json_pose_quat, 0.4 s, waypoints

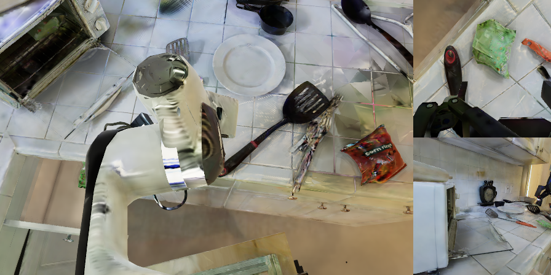R 379 -105 111, 7 -16 -98, 91 42 0, 86. Camera 150 -62 755, 33 -8 -94, -23 -97 0
{"arm": {"position": [0.379, -0.105, 0.111], "rotation": [0.075, 0.537, 0.839, -0.048], "gripper": 0.086}}

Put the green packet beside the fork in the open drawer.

{"arm": {"position": [0.369, -0.104, 0.108], "rotation": [0.072, 0.534, 0.841, -0.047]}}
